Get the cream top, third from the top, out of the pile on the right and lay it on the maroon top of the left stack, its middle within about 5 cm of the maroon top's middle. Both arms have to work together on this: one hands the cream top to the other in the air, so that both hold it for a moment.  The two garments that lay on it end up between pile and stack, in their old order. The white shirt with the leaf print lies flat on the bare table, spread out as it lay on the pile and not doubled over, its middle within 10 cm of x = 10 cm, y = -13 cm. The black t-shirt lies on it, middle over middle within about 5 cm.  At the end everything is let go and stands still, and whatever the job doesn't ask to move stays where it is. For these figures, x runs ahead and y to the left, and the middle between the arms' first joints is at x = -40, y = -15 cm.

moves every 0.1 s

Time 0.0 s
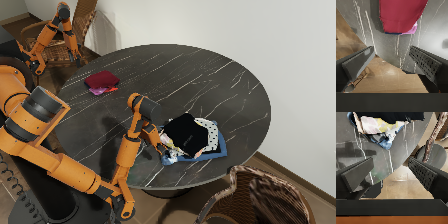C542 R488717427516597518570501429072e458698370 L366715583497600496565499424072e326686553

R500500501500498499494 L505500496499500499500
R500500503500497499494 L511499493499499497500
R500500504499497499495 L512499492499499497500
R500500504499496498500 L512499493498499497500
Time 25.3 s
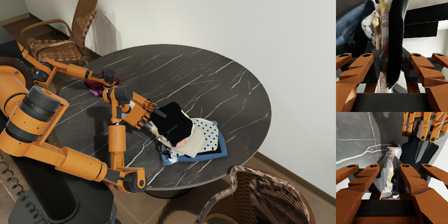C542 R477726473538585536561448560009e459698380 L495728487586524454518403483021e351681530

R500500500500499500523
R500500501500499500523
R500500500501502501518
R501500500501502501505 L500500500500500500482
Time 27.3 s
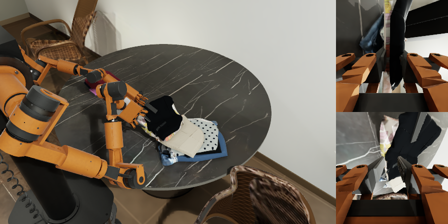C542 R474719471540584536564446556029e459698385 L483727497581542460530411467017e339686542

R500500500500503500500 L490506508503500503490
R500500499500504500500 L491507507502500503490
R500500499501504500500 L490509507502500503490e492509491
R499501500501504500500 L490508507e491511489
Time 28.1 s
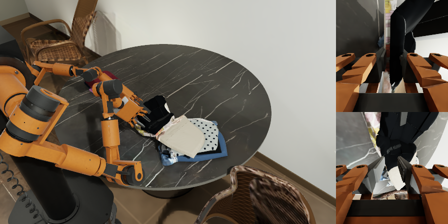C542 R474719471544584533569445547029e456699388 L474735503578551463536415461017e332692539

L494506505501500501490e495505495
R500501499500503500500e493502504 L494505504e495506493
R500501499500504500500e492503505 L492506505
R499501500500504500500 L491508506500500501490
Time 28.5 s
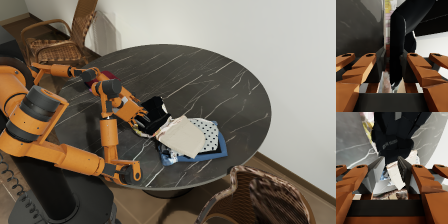C542 R474719471545584531571445544029e454699389 L471737505577552463537416459017e329694539

R500500499500504500500 L490508507
R500500499501504500500 L490508507501499501490
R500500500501504500500 L490509507e491505497
R500500500500503500500 L491508506
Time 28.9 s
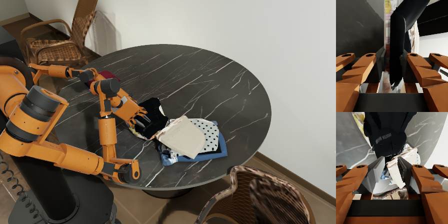C542 R474719471547583529574445539029e452700391 L466741508577554464538417459017e325695540

L495504504
R500500500500503500500 L494503505
R500500499500504500500 L491504507
R500500500501504500500 L489505508
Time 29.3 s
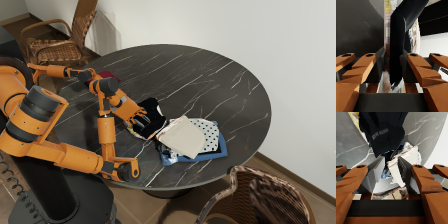C542 R474719471549583527575445536029e451700392 L463743510577553464538417459017e321696541

R500500500501504501500 L489504508499500499490
R500500499500504501500 L489505508
R500500499500504500500 L489505508e489503501
R500500500501503500500 L490504508499500500490e489503500
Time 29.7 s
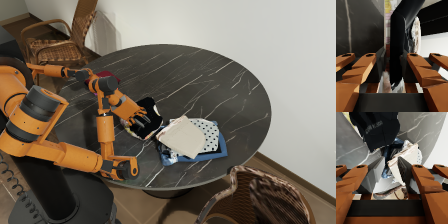C542 R474719471550583525577445531029e450700394 L458745513577552463537417459017e317697543

L494503505
R500501500500503500500 L493502505499500499490
R500501500500504500500 L491502507
R500500500500504500500 L489503509
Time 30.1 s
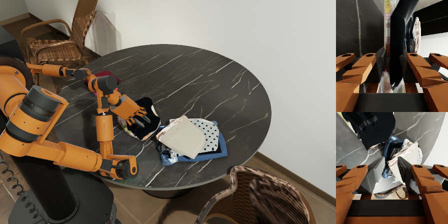C542 R474719471551583523579444527029e449700395 L455746516577551462537416461017e313697545

R500500499500504500500 L489503509499500499490
R500500500501504500500 L489503509
R500500500501504500500 L490503509
R500500500500504500500 L491502508499499499490
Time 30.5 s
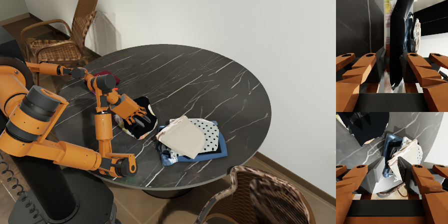C542 R474719471552583521580444522029e447700397 L450747519578550462536415462017e308696548

R501500500500504500500 L491502508
R501501501501504500500 L490502508
R502501502501504500500 L489501509
R502500502500504501500 L489502509500501499490
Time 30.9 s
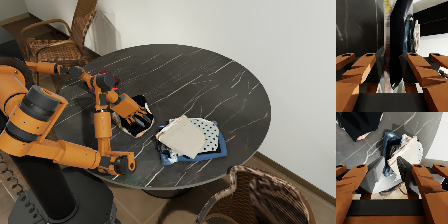C542 R475720471553583519581444517029e446700398 L446747522578549462536414463017e304696550

R502500501500504501500 L489502509
R502500502501504500500 L489502510499500499490e489501501
R501500501500503500500 L492502508e491502499
R501500501500503500500 L492501507499499499490
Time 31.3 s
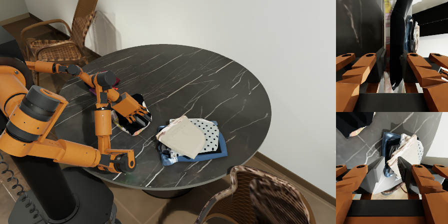C542 R476719472554583516582444512029e446699401 L442747526579547461534413464017e300696552

R502500502501504500500 L490502508
R502500502501504500500 L489502509
R502500501500505500500 L489502509499500499490
R502500501500505500500 L489502509
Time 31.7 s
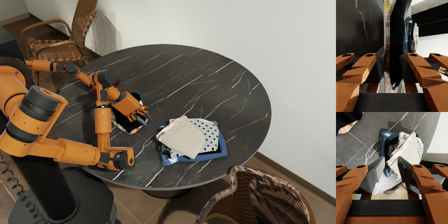C542 R477719473555582513583444506029e445698403 L437748529580545460533412466017e295695553

R502500502501504500500 L489502509
R502500502 L492502507
R504500503501507500500 L496501503500500499529
R506500505501513500500 L499501501500500499529
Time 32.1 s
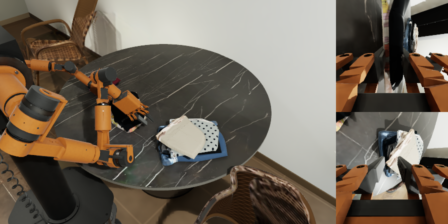C542 R478720474556582509583444497029e443697406 L435749532580544460532412466029e293695554

R506500507501513500500 L499501501500500500525
R506500507502513500500 L500500501500500500508
R505499505502510500500 L495499504
R503499503501506500500 L491499507
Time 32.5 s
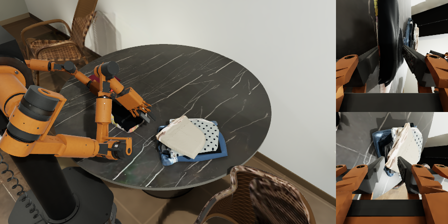C542 R481719477557582501581444482029e441695413 L433749533580545460532412465044e291695555

R503500503501506500500 L489500509
R503500503501506501500 L489500509
R502500502500504501500 L492500506
R502500502500505500500 L492498506
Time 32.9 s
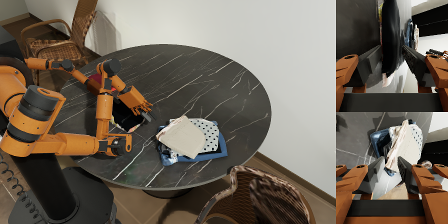C542 R482720478557582497580445475029e441693416 L429749536580545460532412466044e288694556

R502500502501506500500 L490497508
R503499503501506500500 L489498509
R503500503501506500500 L489497509
R502500502501504500500e506495505 L492498506
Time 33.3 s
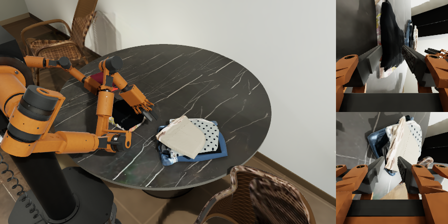C542 R483719479556582494577445467029e440692419 L425747539580545460532412466044e284693558

R502500501500503500500e508495504 L495495504e495500499
R502500502500504500500 L495490504e495499500
R502500502500504500500 L495488505
R501500502500504500500 L495488505
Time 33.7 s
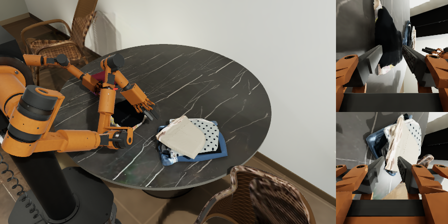C542 R484719480556582491575445463029e442690421 L422743541580544460532412466044e281692559

R501500501501504500500 L495488505
R502500501501504500500 L495488504
R502500501500504500500e506495504 L495491503
R501500502500503500500e507495504 L496491504500500501500
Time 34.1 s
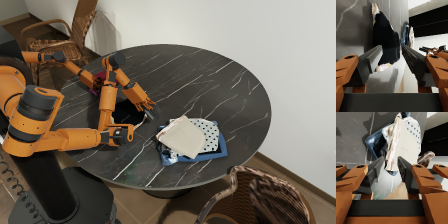C542 R485719481556582489572445458029e442688423 L420738542580545460532412466044e278690561

R502500501501503500500 L498488504499499502500
R502500501501504500500 L498487504
R502500502500504500500 L497487504
R502500502500504501500 L498487504500499501500
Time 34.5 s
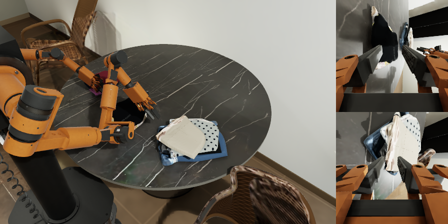C542 R485720481555582486570445454029e443687425 L419733543580546461535412468044e276688563

R501500501501504501500 L498487504499499502500e498499501
R501500501501503500500 L498488504e498499501
R501500501500502500500e507496502 L499491503
R501500501500503500500e508495503 L499492501500499501500
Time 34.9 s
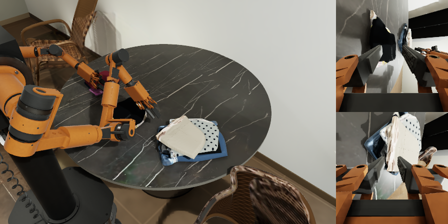C542 R486719482554583485568446450029e443685427 L418729544579547461536412469044e276687564

R501500501 L499491502499498502500
R501500501500502500500 L499491503
R501500501500503500500 L499492503
L499493502
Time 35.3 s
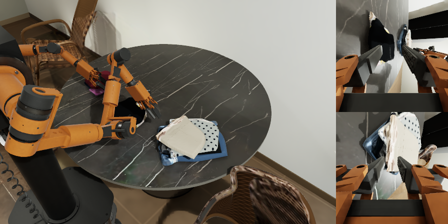C542 R487719482553583483567446448029e444684428 L417725545579548461538413470044e275686565

R501500500500502500500 L500493502500499501500
R501500501 L500494502
L500495501500500501500
R500500500501502500500 L499495501
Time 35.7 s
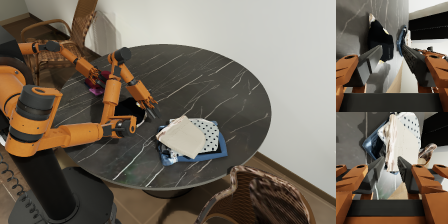C542 R487719482553583482565446447029e444683428 L417723546579549462539413470044e275685566

Re506497500 L500495502
Re507497500 L500496502
R501500500 L500496501499499501500
R501500501500502500500 L499497501
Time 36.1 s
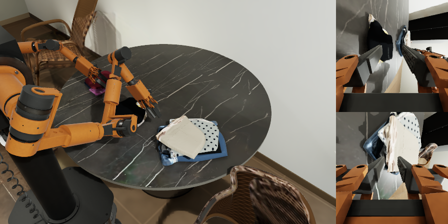C542 R487719483553583482565446446029e445683429 L417721546578549462540413471044e275684567

L500497501
L500498501
L500498501
L500498501
